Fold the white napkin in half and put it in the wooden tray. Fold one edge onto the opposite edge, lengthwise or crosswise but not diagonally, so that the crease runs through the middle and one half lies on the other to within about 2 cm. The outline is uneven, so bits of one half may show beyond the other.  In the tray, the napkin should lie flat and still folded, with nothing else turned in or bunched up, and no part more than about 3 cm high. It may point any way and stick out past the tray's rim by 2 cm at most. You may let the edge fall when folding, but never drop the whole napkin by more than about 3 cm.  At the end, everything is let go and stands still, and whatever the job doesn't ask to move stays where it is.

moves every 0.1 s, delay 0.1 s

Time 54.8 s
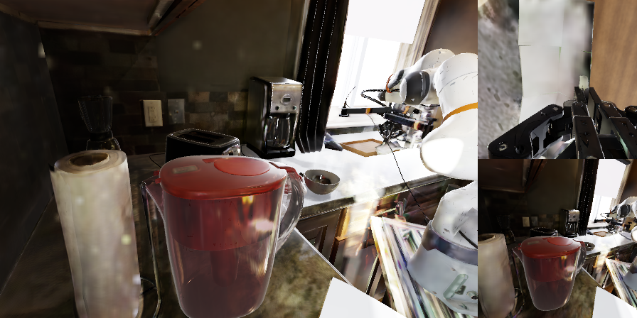C522 R699588549495599516446484582009e652506430

R472507522508501507492
R473510530510501507492
R476512533510501507492
R484512528508501506492
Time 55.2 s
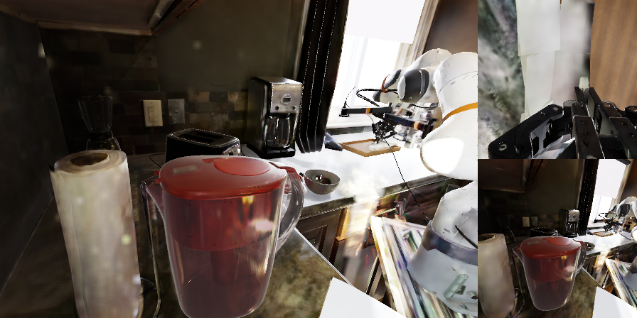C522 R691589556490597524447475581009e651506431

R488512527508500505492
R491510528508500505492
R492509528507500505492
R495507523506499504492
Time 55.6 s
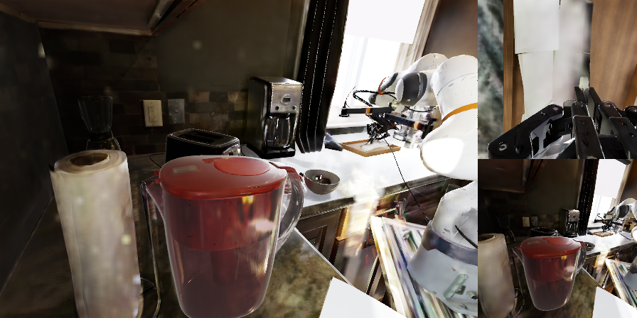C522 R687592561487595529449469580009e651509432

R497506522506499503492
R498506520506500503492
R497505520505500504492
R497505519505499504492
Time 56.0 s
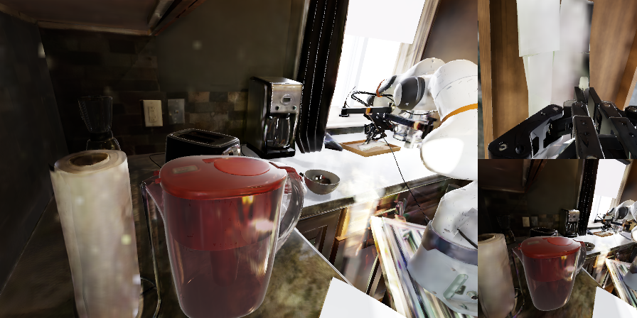C522 R686593565486594532449466579009e651513433

R497505518505499504492
R497506517505499504492
R497506516504499503492
R498505514504499503492
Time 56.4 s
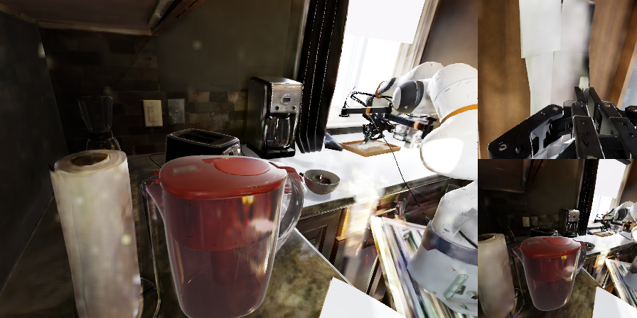C522 R685593568485593534449463578009e651515434

R499504511503500503492
R500503509503500503492
R501503508503500502492
R500503508502500502492
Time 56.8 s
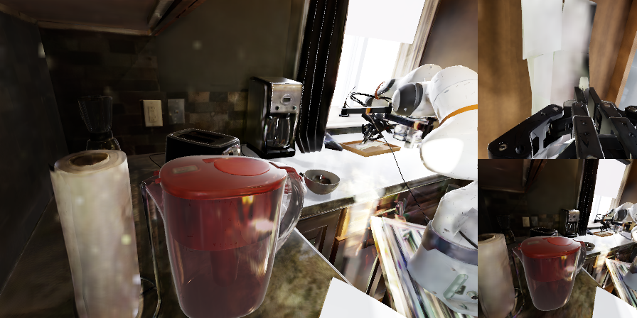C522 R685594569485592535449462578009e652517434

R500503507502500502492
R500503506
R500502504
R500500503
